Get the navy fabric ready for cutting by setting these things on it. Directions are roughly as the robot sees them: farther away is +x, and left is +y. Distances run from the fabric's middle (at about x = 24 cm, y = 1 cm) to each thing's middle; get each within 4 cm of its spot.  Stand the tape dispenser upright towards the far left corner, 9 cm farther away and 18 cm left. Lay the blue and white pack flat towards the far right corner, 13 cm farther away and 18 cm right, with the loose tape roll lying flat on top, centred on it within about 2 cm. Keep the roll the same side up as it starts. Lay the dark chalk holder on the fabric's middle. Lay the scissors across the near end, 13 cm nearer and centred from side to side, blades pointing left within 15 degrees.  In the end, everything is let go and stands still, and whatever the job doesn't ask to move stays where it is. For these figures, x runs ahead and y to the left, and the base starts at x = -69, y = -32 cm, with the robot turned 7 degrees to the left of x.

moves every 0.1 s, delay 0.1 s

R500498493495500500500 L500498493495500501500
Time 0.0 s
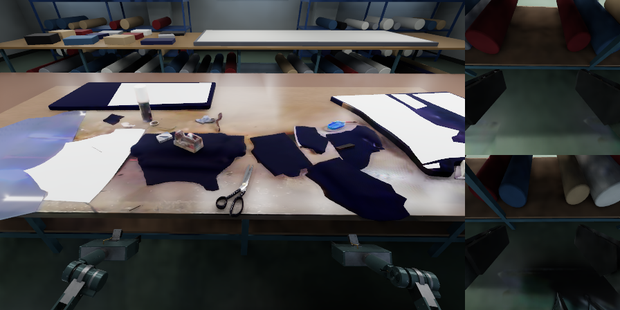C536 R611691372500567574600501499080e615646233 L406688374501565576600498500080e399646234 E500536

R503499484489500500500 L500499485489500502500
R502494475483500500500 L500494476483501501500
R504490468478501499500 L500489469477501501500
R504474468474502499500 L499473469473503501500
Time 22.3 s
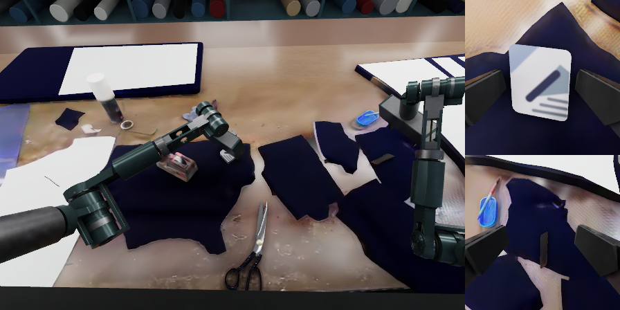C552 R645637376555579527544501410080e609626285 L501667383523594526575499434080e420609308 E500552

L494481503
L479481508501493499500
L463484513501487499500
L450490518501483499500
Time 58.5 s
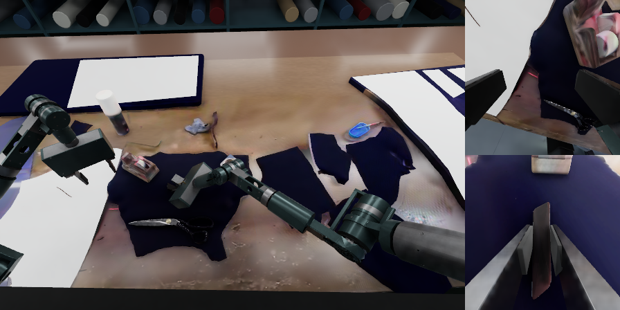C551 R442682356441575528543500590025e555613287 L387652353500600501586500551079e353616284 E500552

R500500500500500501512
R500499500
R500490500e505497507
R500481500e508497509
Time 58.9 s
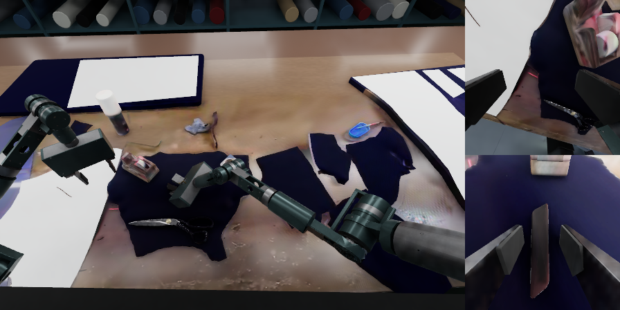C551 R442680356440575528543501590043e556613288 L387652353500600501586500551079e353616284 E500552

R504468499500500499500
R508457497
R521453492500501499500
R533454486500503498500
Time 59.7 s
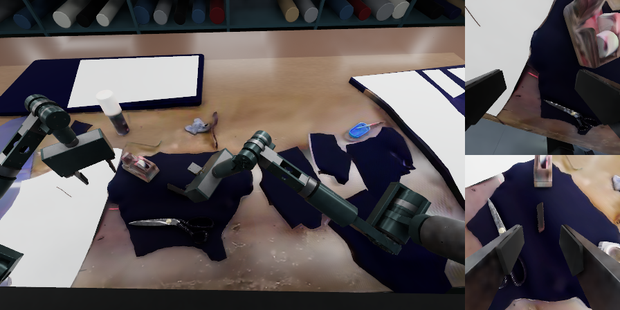C551 R469652344447580530550500587043e582619291 L387652353500600501586500551079e353616284 E500552

R551503477498504497500
R543502480498503498500
R531502486499502498500
R521502491
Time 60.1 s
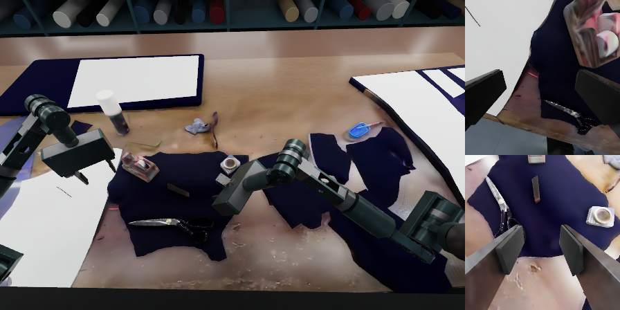C551 R486653336452582530554500584043e596622288 L387652353500600501586500551079e353616284 E500552

R510501494
R502501498
hold
hold
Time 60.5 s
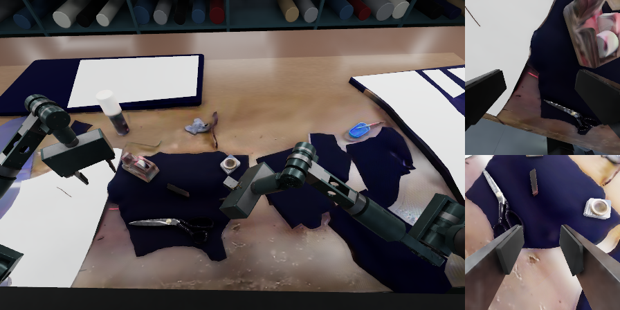C551 R490653334453583530554500584043e601623287 L387652353500600501586500551079e353616284 E500552

R500501498
hold
hold
hold
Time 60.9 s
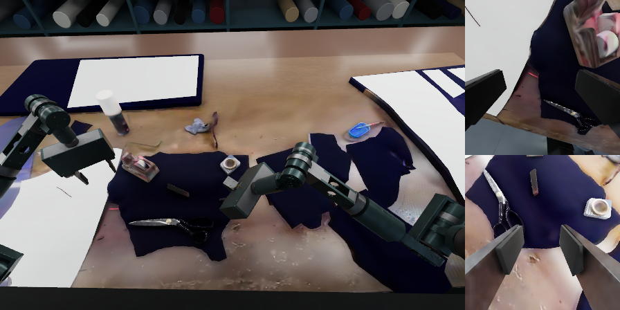C551 R490653334453583530554500584043e600623287 L387652353500600501586500551079e353616284 E500552

hold
hold
hold
hold
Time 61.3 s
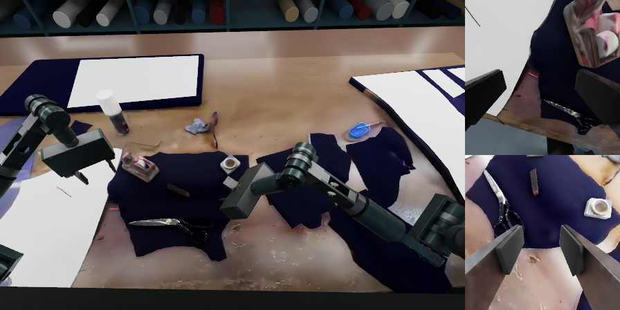C551 R490653334453583530554500584043e600623287 L387652353500600501586500551079e353616284 E500552

hold
hold
hold
hold
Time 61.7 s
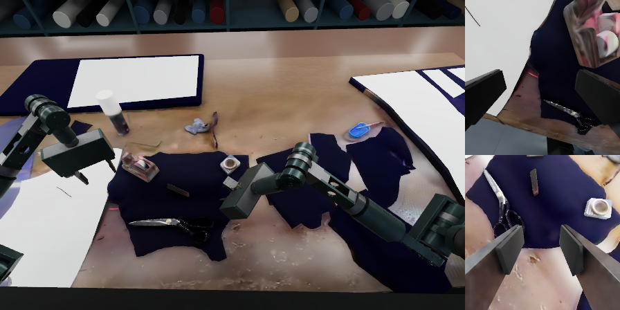C551 R490653334453583530554500584043e600623287 L387652353500600501586500551079e353616284 E500552

done
